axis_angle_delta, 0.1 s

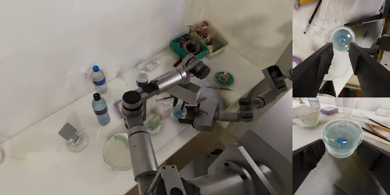R 308 -29 28, 77 39 -50, 46 -89 1, 68. L 335 -9 102, -1 0 -100, -94 -33 0, 32. Camera -4 467 952, 45 -36 -81, -63 -78 0

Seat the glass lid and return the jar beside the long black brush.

right position: 0.0 0.0 0.0; gripper: 2.7
left position: 0.0 4.0 2.5; rotation: -0.99 0.14 0.07 0.5; gripper: 3.0
